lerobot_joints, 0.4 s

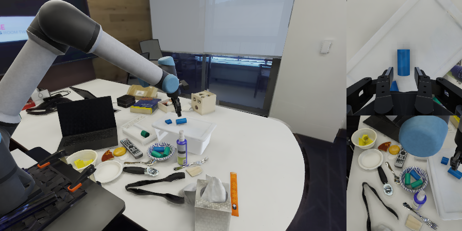R joints -203 -46 83 -137 -94 22, 738 -181 199, 13 -13 -98, -71 -70 0, 38. Camera -47 -660 653, 74 49 -46, 53 -85 -4
{"j1.pos": -202.6, "j2.pos": -45.9, "j3.pos": 82.7, "j4.pos": -136.6, "j5.pos": -93.9, "j6.pos": 22.3, "grip.pos": 44}

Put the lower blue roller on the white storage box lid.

{"j1.pos": -205.6, "j2.pos": -50.7, "j3.pos": 93.2, "j4.pos": -139.6, "j5.pos": -89.5, "j6.pos": 21.6, "grip.pos": 44}
